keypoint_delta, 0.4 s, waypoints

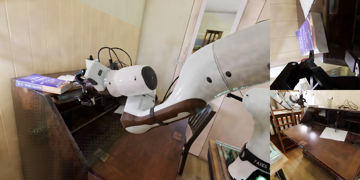R -213 219 507, -79 40 46, 34 92 -20, 60. Camera 505, 6 33 94, 99 -17 0

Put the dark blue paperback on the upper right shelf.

R489493492494487496495498500
